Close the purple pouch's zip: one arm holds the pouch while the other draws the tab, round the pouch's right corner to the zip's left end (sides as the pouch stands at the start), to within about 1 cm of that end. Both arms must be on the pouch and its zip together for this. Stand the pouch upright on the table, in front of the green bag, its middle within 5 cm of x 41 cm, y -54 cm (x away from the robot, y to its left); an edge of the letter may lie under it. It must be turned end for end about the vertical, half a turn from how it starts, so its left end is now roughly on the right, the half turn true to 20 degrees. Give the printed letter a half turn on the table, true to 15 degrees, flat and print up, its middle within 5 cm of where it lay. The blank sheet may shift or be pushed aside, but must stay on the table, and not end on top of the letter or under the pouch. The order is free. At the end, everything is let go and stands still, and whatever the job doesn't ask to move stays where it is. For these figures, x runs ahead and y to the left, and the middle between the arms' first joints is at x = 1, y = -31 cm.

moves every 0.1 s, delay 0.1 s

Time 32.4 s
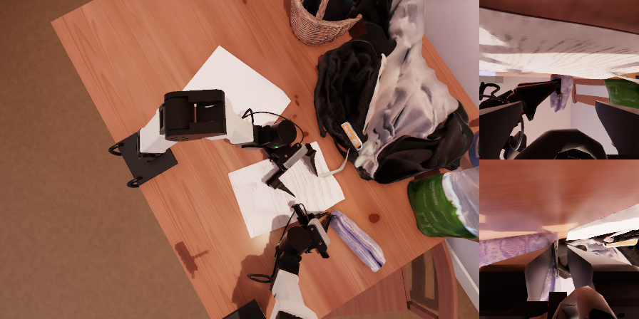C583 R562724237574546549449490586018 L544718257563532429574503567088

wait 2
R501500502500500500494
R502500503500500500494
R502500502499500500491
R501501500499500500492
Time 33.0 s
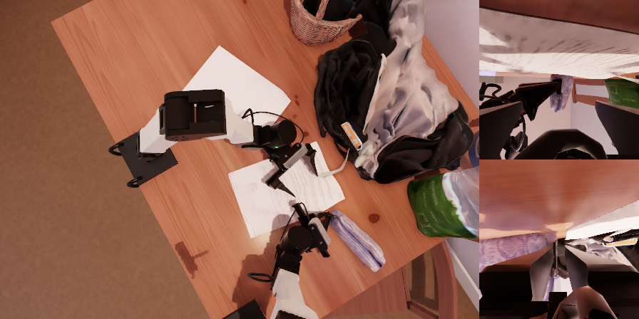C583 R563724238574546550449489585011 L544718257563532429574503567088

R500501499499500500494
hold
hold
hold
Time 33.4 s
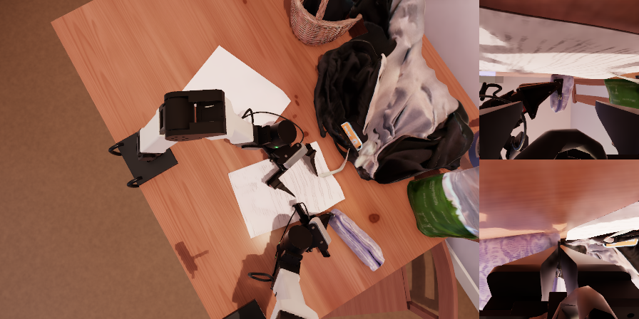C583 R563724238574546549449490586002 L544718257563532429574503567088

hold
R499501500500500500504
R498500500501505507500 L500500500500500500489
R496500501502509513500 L500501500500500500489
R495500500503512517500 L500501500500500500493
R496500499503514518500
R496500499503514519500
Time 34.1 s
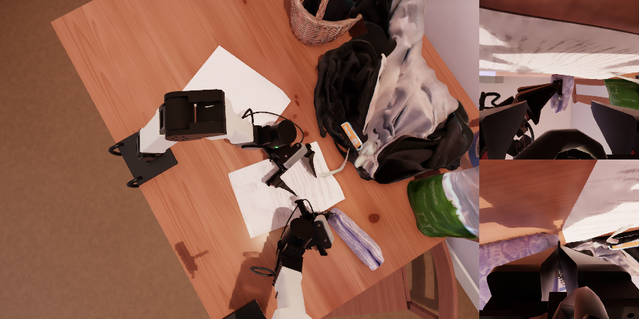C583 R562724239571556543460481590002 L544718257563532429574503567078

R495500499503514519500
R495500499503513519500
R496499499503514518500
R497498500503514518500
